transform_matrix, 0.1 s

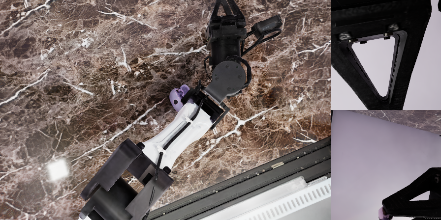R 400 -166 198, 1 97 -26, -97 -5 -25, 2. L 391 -141 195, 93 -32 17, 15 -9 -99, 40. Camera 124 88 753, 17 -7 -98, -38 -93 0
right matrix: 0.254 -0.967 0.013 0.400 -0.251 -0.053 0.967 -0.166 -0.934 -0.249 -0.256 0.198; gripper: 0.002
left matrix: -0.332 0.145 0.932 0.391 -0.943 -0.087 -0.322 -0.141 0.034 -0.986 0.166 0.195; gripper: 0.040

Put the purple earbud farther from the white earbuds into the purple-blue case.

right matrix: 0.245 -0.969 0.018 0.399 -0.253 -0.046 0.966 -0.166 -0.936 -0.242 -0.257 0.196; gripper: 0.000
left matrix: -0.331 0.136 0.934 0.381 -0.942 -0.101 -0.320 -0.135 0.050 -0.986 0.162 0.194; gripper: 0.039
